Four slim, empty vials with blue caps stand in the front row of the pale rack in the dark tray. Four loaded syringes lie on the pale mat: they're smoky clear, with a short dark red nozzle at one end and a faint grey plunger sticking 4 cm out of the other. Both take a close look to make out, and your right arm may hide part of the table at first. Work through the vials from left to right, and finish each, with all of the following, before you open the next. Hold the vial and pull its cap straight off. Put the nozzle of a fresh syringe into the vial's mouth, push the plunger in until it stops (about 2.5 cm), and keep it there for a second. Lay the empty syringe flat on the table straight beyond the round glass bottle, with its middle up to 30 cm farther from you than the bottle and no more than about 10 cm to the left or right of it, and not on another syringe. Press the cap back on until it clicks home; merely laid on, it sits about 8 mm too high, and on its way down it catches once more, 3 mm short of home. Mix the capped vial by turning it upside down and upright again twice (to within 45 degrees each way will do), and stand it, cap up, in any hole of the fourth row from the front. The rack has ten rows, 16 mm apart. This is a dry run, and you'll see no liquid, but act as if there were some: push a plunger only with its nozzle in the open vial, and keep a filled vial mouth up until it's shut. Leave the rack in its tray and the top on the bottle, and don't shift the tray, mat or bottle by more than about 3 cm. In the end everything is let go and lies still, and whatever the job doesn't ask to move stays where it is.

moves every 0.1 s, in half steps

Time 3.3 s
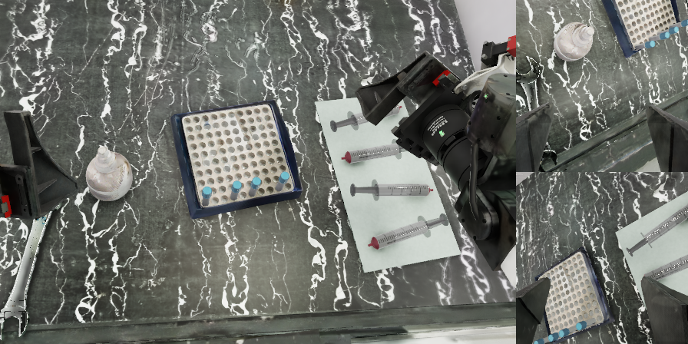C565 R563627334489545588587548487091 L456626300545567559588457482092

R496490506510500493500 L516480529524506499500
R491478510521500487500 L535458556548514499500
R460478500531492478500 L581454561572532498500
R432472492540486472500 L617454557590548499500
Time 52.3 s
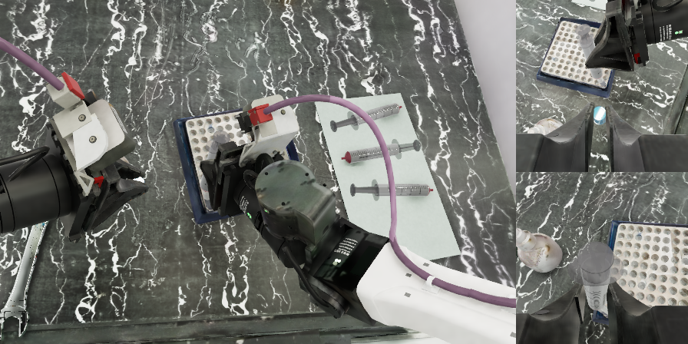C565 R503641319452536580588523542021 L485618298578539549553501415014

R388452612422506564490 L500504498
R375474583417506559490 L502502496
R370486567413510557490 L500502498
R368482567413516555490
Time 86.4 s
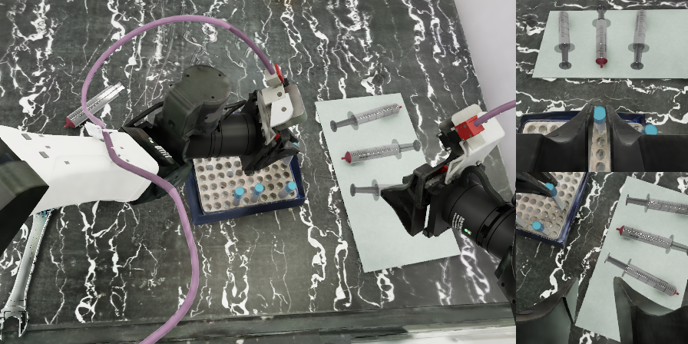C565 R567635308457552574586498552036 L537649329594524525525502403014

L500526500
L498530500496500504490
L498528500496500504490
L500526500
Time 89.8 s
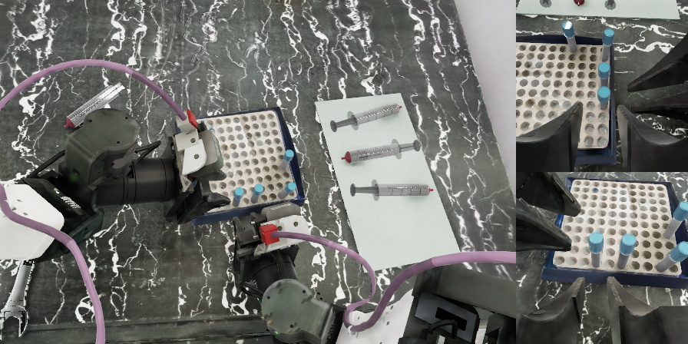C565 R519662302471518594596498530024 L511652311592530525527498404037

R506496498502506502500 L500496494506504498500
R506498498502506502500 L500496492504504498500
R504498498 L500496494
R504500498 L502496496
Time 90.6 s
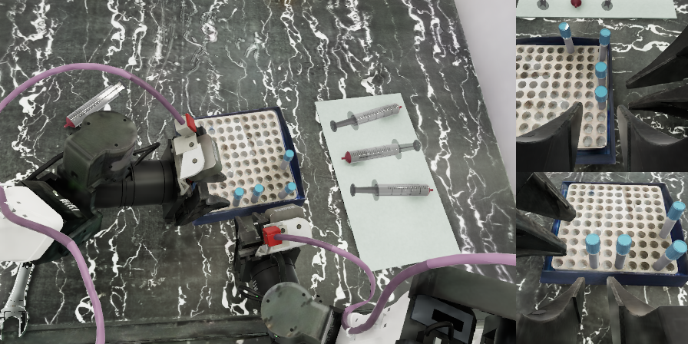C565 R519661302474517595596499527024 L511652311593529524525500403037

hold
L500496500
L500496500
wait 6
R494502506500498502500 L512506503502498500500
R487504511502496504500 L522510507504498498500
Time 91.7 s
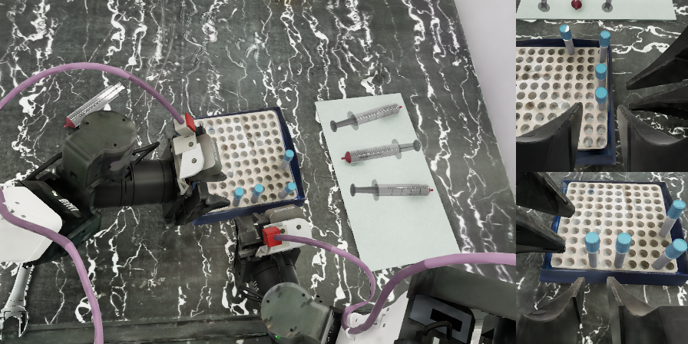C565 R519662302474517595596499527024 L511651311593528524525501403037

R489512515500498502500 L534518508502498500500
R489514517500498500500 L541532510
R491502520 L541530510498498504500
R489490519504500506500 L537514518
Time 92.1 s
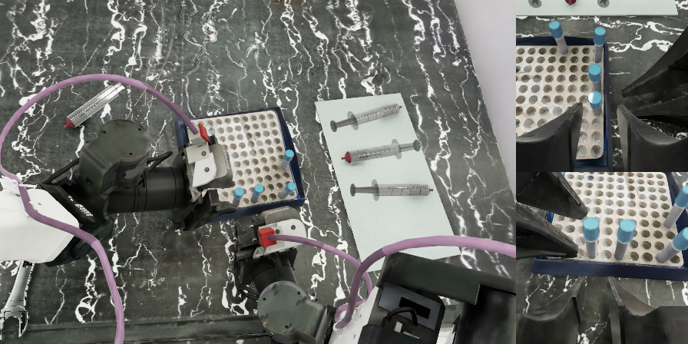C565 R520666302473520594596496528024 L515656310593530523524500403037

R485484515504500508500 L527498520
R485482515504500506500 L521496517
R487484515504502506500 L517500513
R487484513504502506500 L515502511
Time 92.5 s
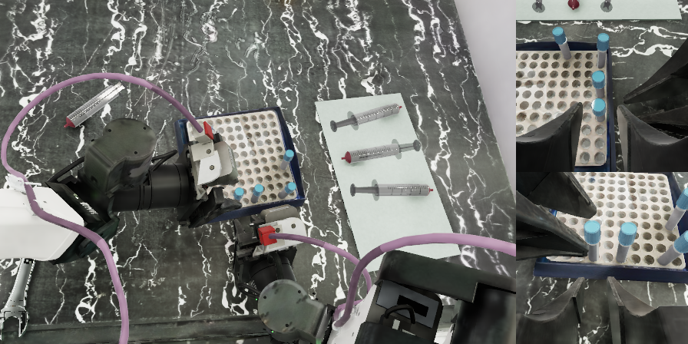C565 R519665303473519594596498528024 L516655311593529524525502403037

R489486511 L515502511
R494490508 L515502511
R498494504 L514502509
R500496502 L508502504
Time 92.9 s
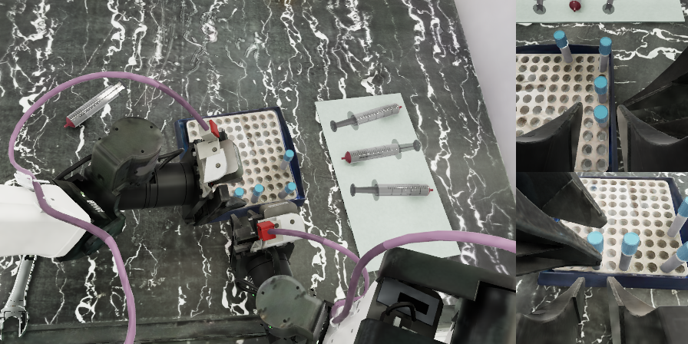C565 R518664304473518595596499527024 L517656312592529524525502403037

L504500502
hold
hold
hold
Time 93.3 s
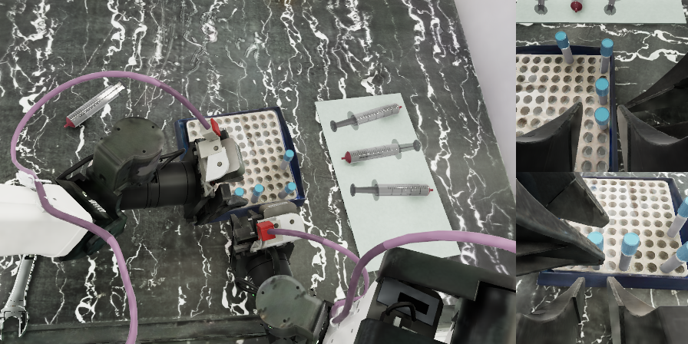C565 R518664304473518595596499527024 L518656313592529525526501403037

hold
hold
R496498506500498500500 L500500500500502500478
R491498512 L502500500502502498478
R489498521502498502500 L502500498502502500484
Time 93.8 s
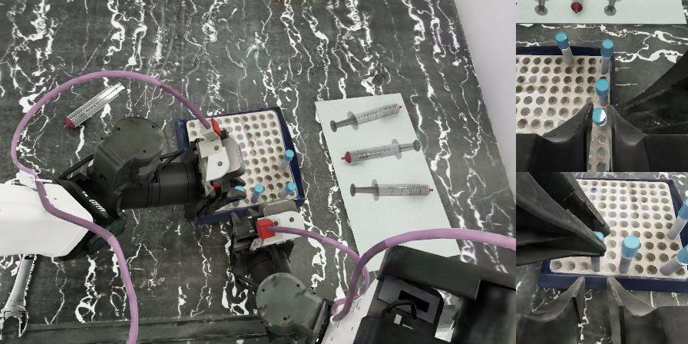C565 R518664305473517595596499528024 L518656313592529525526501403016

R488498527 L502502496
R490506530 L500502496
R492516528
R495522520498500496500
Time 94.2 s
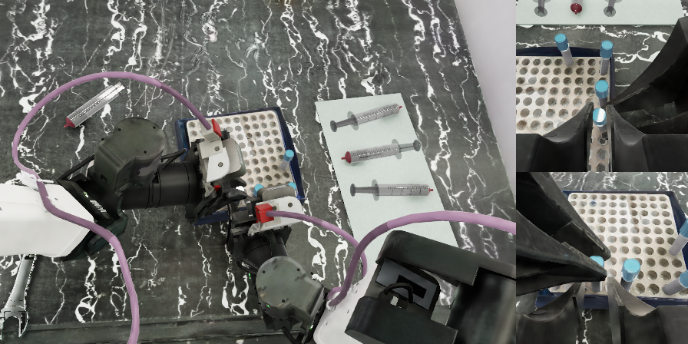C565 R517663310473516595596501527024 L518656313592529525526502403015

R495520514
R496514508
R498510504
R498508502 L500502496
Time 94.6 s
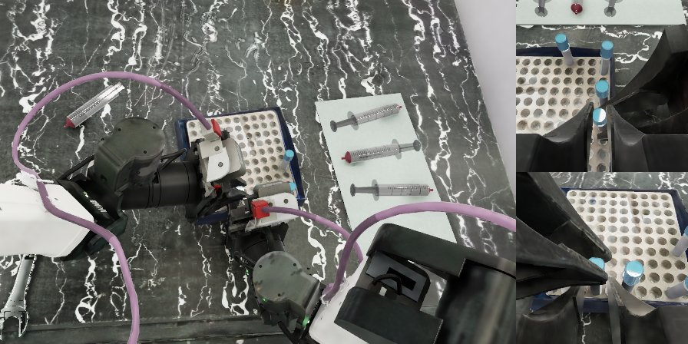C565 R516664311473517595596500527024 L518655313592529525526502403015

R498506502 L500502496
R498506502 L500502496
R500506502 L500502496
R500506502 L498502498
R500506500
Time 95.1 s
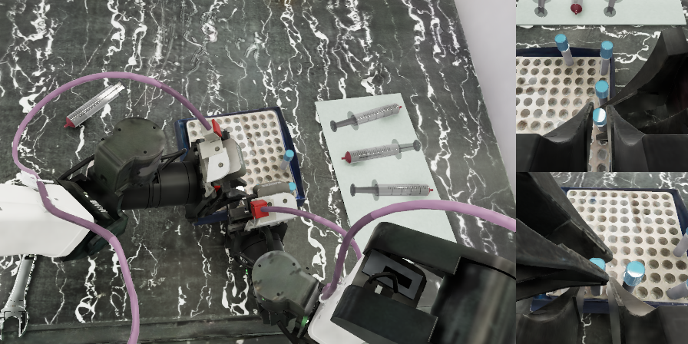C565 R516665311473517595596500527024 L518655313593529525525502403015

hold
hold
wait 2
R502504498 L498504498
R502508498498500496500 L498506498
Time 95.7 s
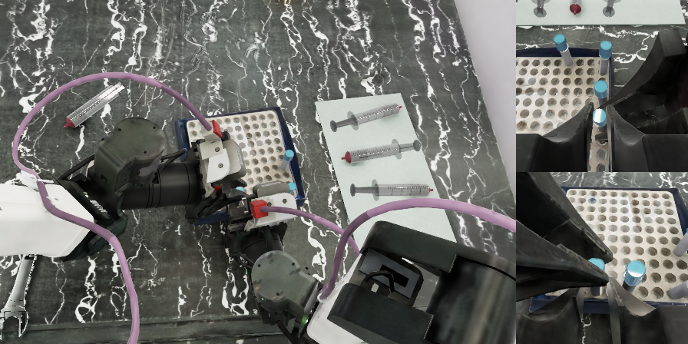C565 R516665311473517595596500527024 L518656312593529525525502403015

R502508498498500496477 L498506498
R502506500498500496477 L498504498
R502510498496498496487 L498504500
R502514496494498494491 L498504498
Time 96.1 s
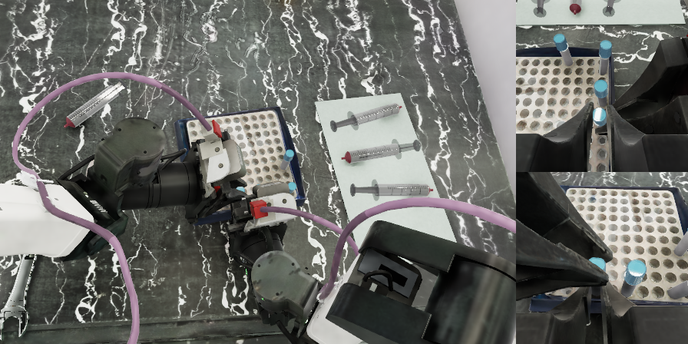C565 R516666311473517595596499527010 L518656312593529525525502403015

R503530490491494487491 L498504498498500502484
R505548484485492479491 L498504498498500502484
R510574472478488471491 L498504498498500502486
R514600461468482460491 L498504498498500502486
R519618451463478454491 L498504498498500502486
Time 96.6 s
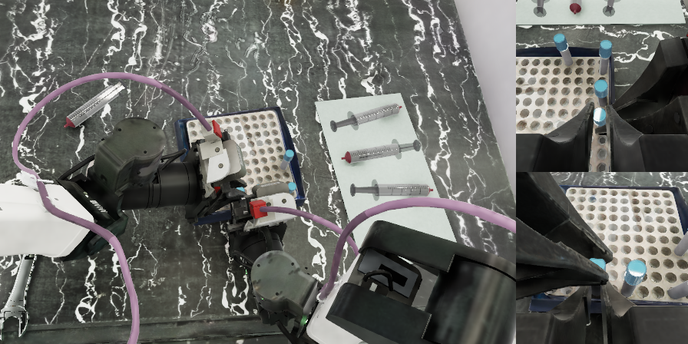C565 R516666311473517595596499527010 L518656312593529525525502403014

R523634443457476450491 L498504498
R523640439457474448491
R526646435455474445491
R528644437455474447491
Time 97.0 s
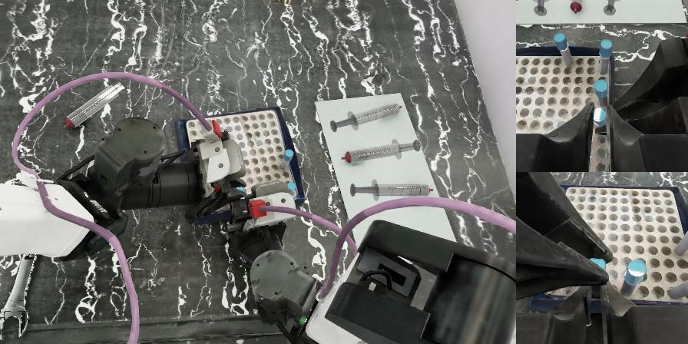C565 R516666312473517595596499527010 L518656313592529525525502403014

R530644438455474445491
R530644438455474445491
R530644438455474445491
R530644438455474445491
R530644438455474445491
R530644438455474445491
R530642438455474445491
R530644438455474445491 L504482500504502494490
R530644438455474445491 L510462505511502489490
R530642438455474445491 L514436509519504483490
R530644438455474445491 L517412511525504477490
R532644438455474445491 L521388513532506470490
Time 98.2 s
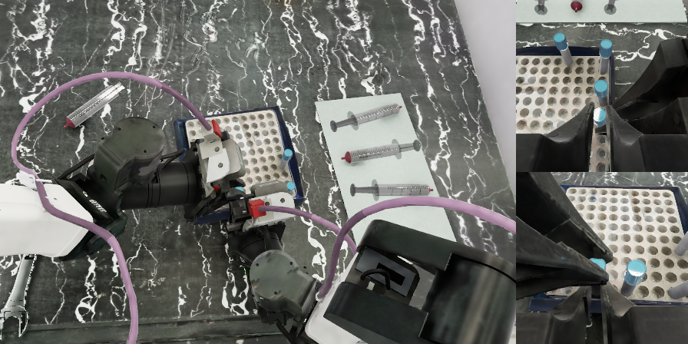C565 R515666312473517595596499528010 L518656313592530525526502403014

R532644438455476445491 L525366517540506464490
R534644438455476445491 L531342520546508459490
R534644436455476445491 L535318522553508453490
R534644438455476445491 L539300524557510447490
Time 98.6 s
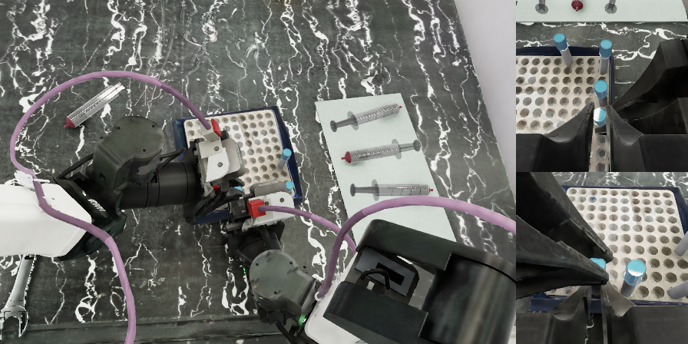C565 R515666312472517595596500528010 L517656313592530525526502403014

R535644438455476445491 L543284526563510443490
R535644438455476445491 L544278529563510441490
R536644436455476445491 L544276529565510442490
R536644436455476445491 L544276529565510442490
R536646436455476445491 L544276529565510442490
R535646438455476443491 L544276529565510442490
R536644436455476443491 L544276529565510442490
R536646436455476443491 L544280529563510443490
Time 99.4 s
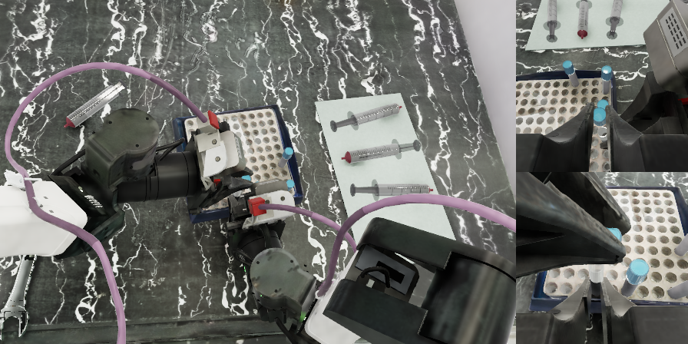C565 R515666312472517595596500528010 L521640314596515524523512403014

R534646434455476443491 L531338522548506457490
R540644434455478443491 L503448512521498481490
R542644434455478443491 L493522512500492498490
R544644432455480443491 L491542512494492504490
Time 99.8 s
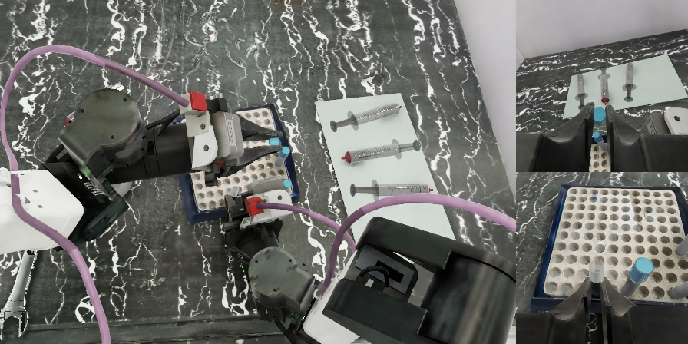C565 R514666312471517594596500530010 L525622315598494521522527406014

R544644432455480443491 L491544512492492508490
R544644434455480443491 L491532510492492506490
R544644434455480443491 L493514510496494502490
R544644434455480443491 L496506506
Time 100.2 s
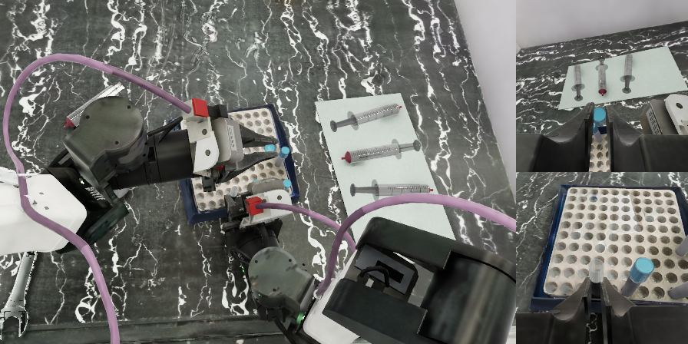C565 R514666312471517594595500530010 L524626315597497523523525406014

R546644432455480443491 L498504504
R546644434455480443491
R546644432455480443491
R546644434455480443491
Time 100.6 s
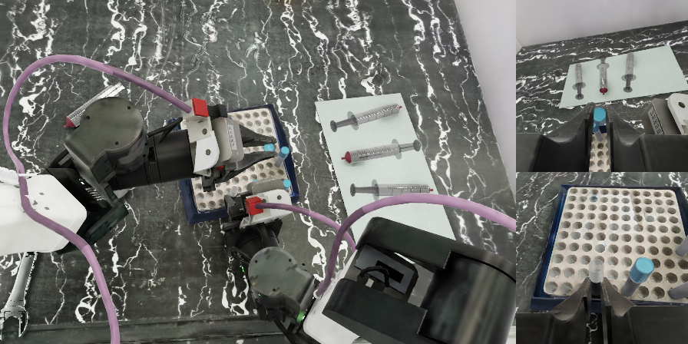C565 R514666312471517594595500530010 L524626316597497524524524406014

R546644434455480443491
R541620448465488452520 L486526493485496511490
R538596462474496461520 L473550488471492522490
R529562478483500473517 L445546477462488530490
R530530496493510484500 L424522468460484530490
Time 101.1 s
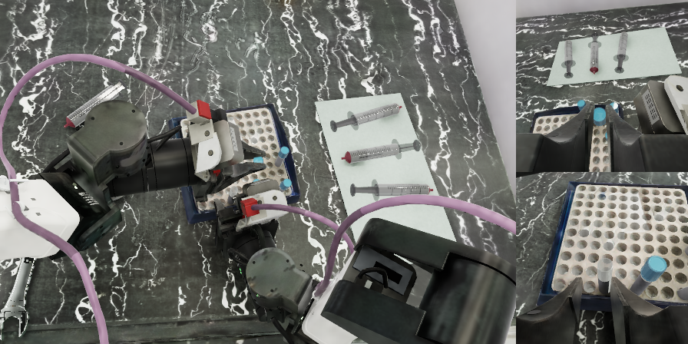C565 R512666311468518593594500533029 L520633314596510526525515404014

R524506503498512492500 L406490461465482526490
R516486507502514500500 L398482460467480524490
R508462506506510506500 L398492458465480526490
R500438508509508515500 L398504454460480528490
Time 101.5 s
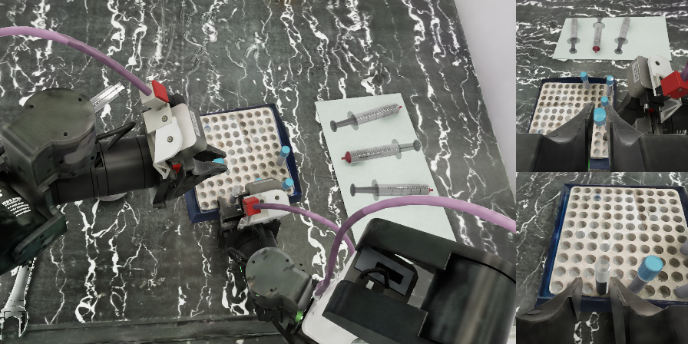C565 R513665312471517594596500529029 L506625309592520534533507406014

R496414508513506521500 L406492461469480522490
R494406508515504525500 L414472469477482515490
R498410504513504523500 L435460482488486507490
R500414500511502519500 L454450493496490502490
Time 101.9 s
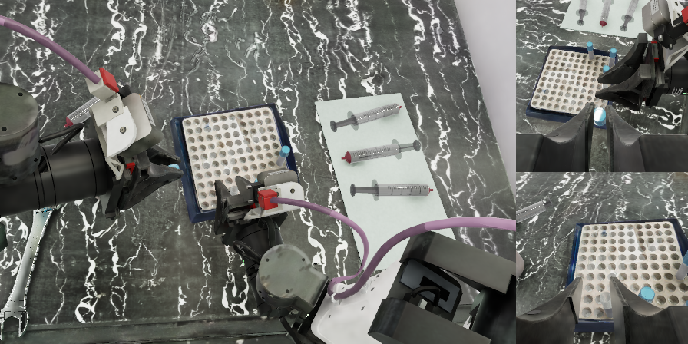C565 R512652314470506595595510529029 L494622305587529541542501409014

R504426506507504510500 L476460497498494500490
R505438510504506502500 L488472497
R512454535501510488500 L494478498
R519466557497516478500 L496476500
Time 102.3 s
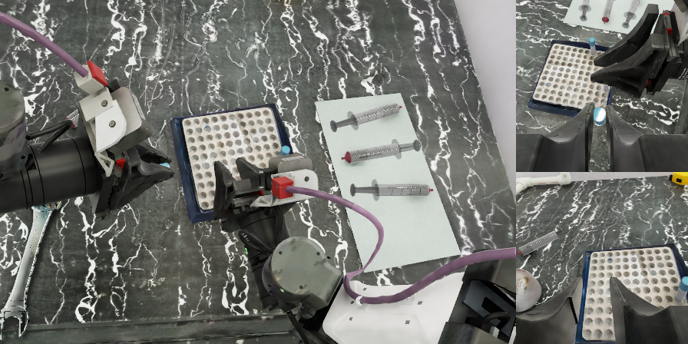C565 R511640317473500596595514527029 L492621305586531542544500410014

R532476578494518462500 L498472502
R536486582491518451500 L498470502
R548498577485514439500 L498472502
R554508571480510431500 L498478500
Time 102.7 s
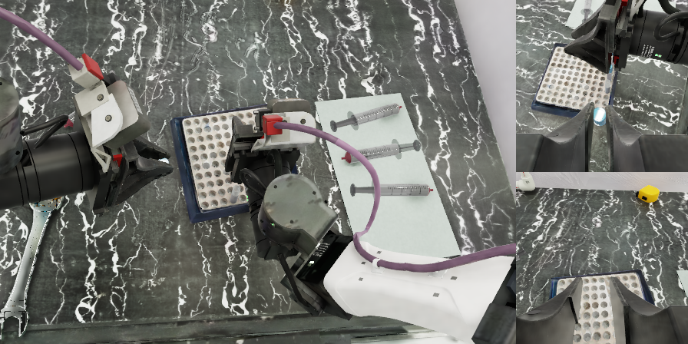C565 R517635331485505599599497515029 L492618305586529543545500411014

R569522562470504418500 L500490498
R579532554465500410500
R594544539455494401516 L502504498
R605554526448488395516
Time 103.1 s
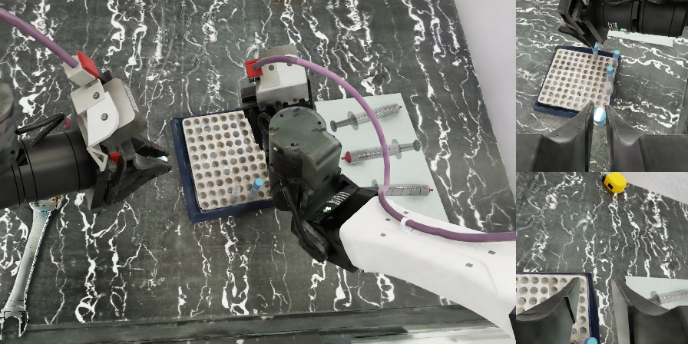C565 R529637342494522597591462514039 L492617305586529543545501411014

R620564507434478388511
R631566491424472388500
R642570466412460389500
R647574442400450392500
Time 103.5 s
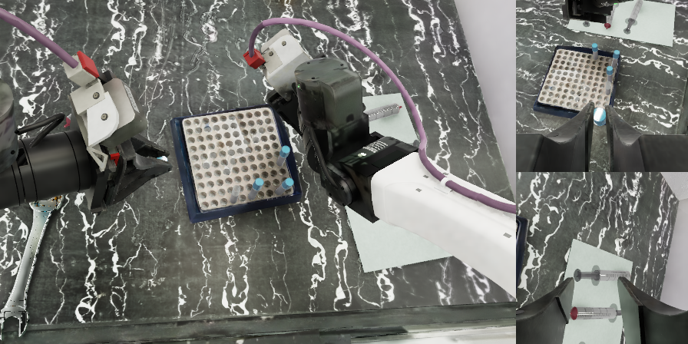C565 R549643346505552585561431539045 L492617305586529543545501411014

R647576412387438402500
R644574390377432413500
R631564373376428433500
R622558363375428449500
